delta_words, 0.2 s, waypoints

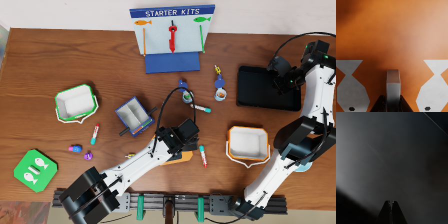R 434 785 310, -9 99 14, 84 0 54, 0. L 9 814 65, 3 100 3, 17 3 -98, 9. Camera 874, 0 97 25, 100 0 0

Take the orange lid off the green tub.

R right 0 tipaway 0 L left 8 down 26 near 9 tipnear 2 tipleft 3 close 9
